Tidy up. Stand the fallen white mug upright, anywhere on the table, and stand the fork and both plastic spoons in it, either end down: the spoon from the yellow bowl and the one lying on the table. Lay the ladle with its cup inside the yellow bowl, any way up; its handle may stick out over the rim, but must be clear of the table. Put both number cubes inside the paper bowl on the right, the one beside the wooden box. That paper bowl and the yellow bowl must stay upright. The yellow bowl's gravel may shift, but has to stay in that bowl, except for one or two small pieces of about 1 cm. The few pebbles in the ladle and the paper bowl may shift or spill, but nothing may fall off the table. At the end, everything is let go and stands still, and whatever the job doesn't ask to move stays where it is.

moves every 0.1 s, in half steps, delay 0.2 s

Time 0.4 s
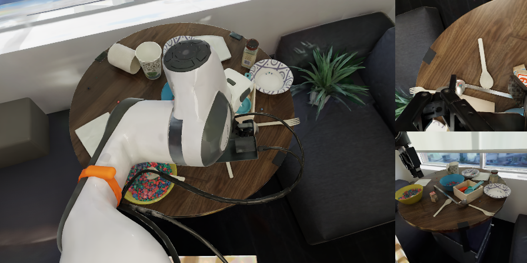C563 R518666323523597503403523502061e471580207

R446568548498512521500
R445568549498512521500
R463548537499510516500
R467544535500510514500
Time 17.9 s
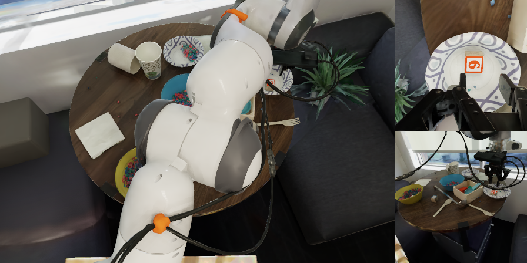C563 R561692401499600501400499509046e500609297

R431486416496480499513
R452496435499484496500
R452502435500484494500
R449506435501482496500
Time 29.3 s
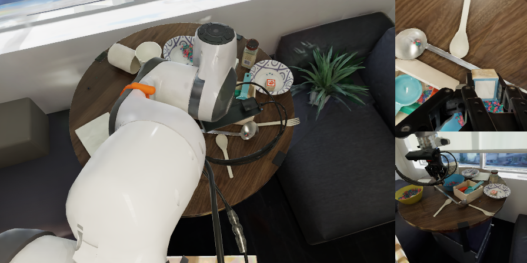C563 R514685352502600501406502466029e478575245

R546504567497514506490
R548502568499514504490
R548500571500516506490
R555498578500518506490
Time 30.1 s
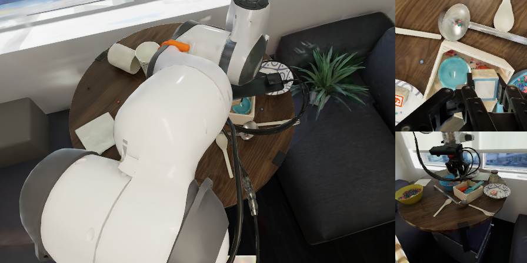C563 R530685370502600499402502480029e484581265

R548502568500514506490
R549504572501514504490
R552504575501514504490
R559502582501516504490
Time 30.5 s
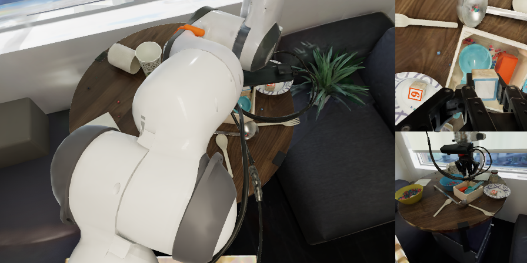C563 R538685378502600499401502487029e487585274

R548500571501514504490
R551504574501514504490
R552506578501514504490
R560506587501516504490
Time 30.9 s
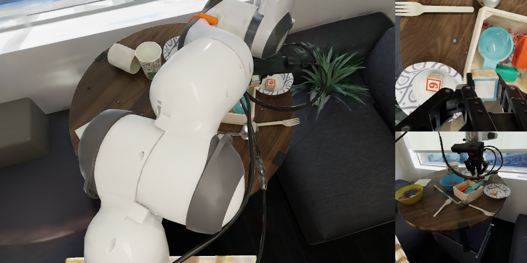C563 R546686387501600499400501494029e491592283

R549504572500512503490
R549516575501512501490
R549524578501514501490
R542524574503512503490
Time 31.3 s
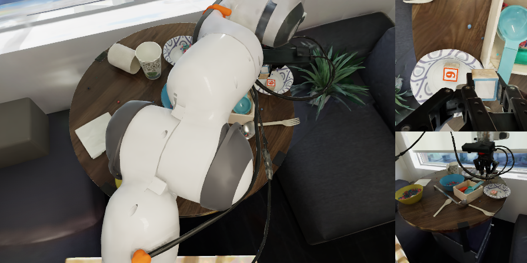C563 R554687395501600498400501501029e496601292

R538530567503510503490
R532534561503506503490
R525532554
R518528550
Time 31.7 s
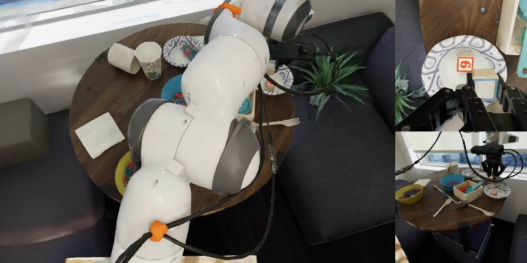C563 R560692402500600498400501508029e500611298

R514524545
R511522545
R507530541
R504540538
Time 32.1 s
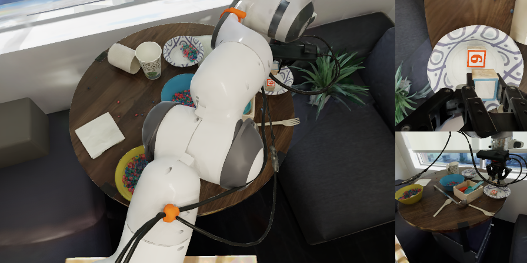C563 R564697405501600497400501509029e503619303

R500548531
R496546527
R493540527507498501490
R493528530508498500490
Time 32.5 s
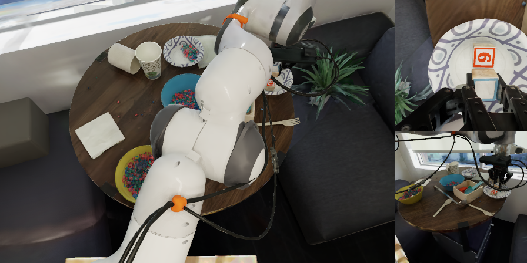C563 R565704406500600496400500509029e505624305

R493524530508498500490
R493532527508500500490
R493536527508500500490
R493542524507498501490
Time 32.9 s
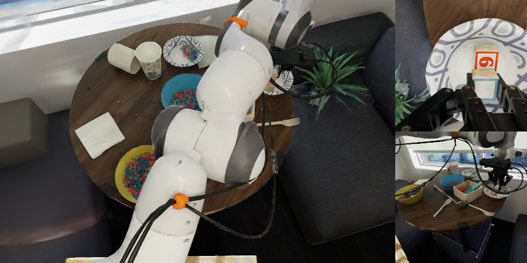C563 R565706407500600496400501509029e505626305

R491548523507498501490
R491550523507498501490
R493552521507498501490
R491552520506498503490
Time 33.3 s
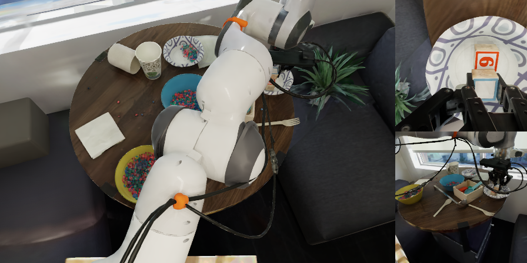C563 R565706408501600497400501509029e505626305

R491552517
R491552514
R491552514
R491552514504498501516
R491552514504498501516
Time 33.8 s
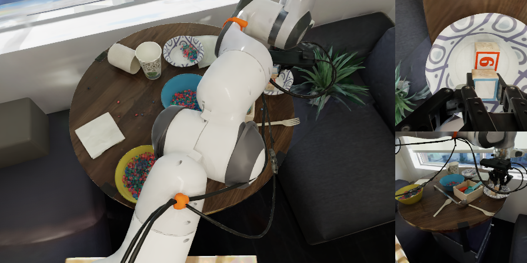C563 R566706408500600498400501509029e506626305

R491552514504498501516
R493544516504498501511
R494516517
R494488514
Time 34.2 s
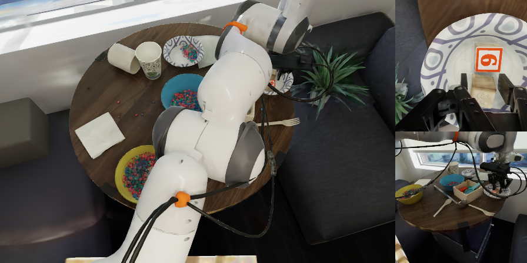C563 R565714408500600497400500509046e506628306

R494478511
R496480507
R499482501
R500484497
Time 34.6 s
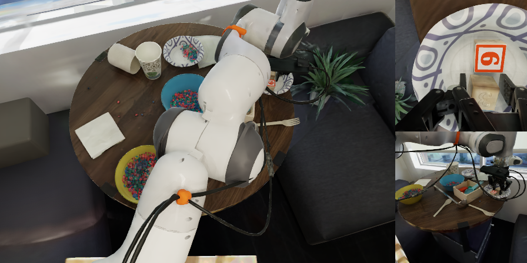C563 R564714410499600500400499509046e506629307

R501490493
R501496493
R501500490
R500502492
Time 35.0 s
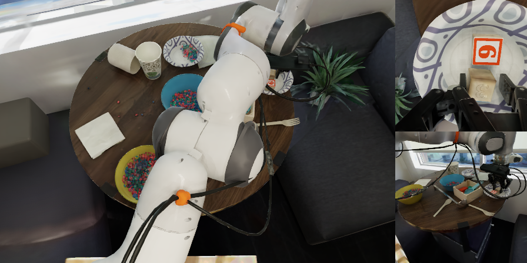C563 R564712411500600501400500508046e505629306

R497502492
R496502493
R496502496
R497502497
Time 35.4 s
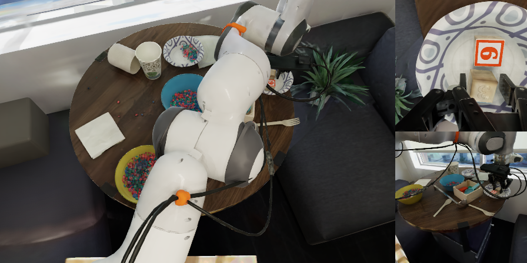C563 R565712410500600500400500508046e505628306

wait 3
R500490500
R500480500
R500452500
R500428500
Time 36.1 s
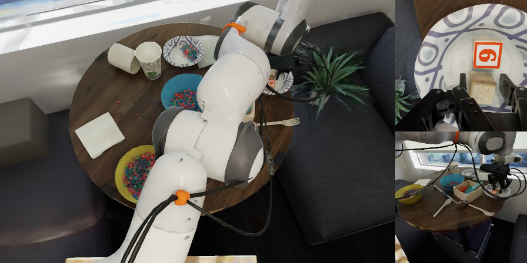C563 R564712410500600499400500508046e505628306

R499400501
R499384504
R487372507504494499500
R476368510506490497500
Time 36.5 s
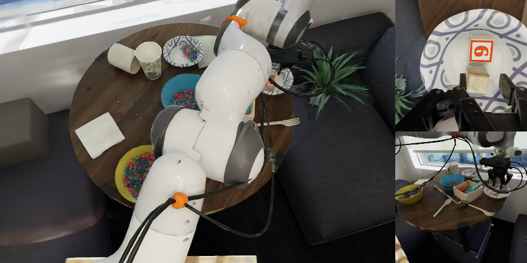C563 R563700409499600499400499508046e505624305

R455368511506480497540
R435366511507472499540
R415380511508468497540
R404394511508466497531
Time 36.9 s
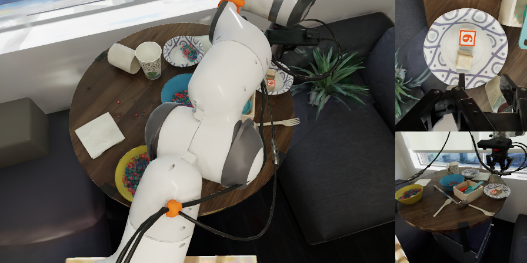C563 R557681411499600502400499500057e502618302

R401432505507470496523
R401462500504472496514
R407484500506474494505
R438498500506482494500
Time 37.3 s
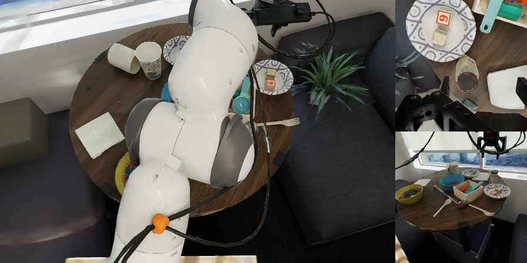C563 R542666413497600506401498484088e496609299

R438502503506482494500
R434502504509482494500
R422500510510478493500
R436498507507482493500
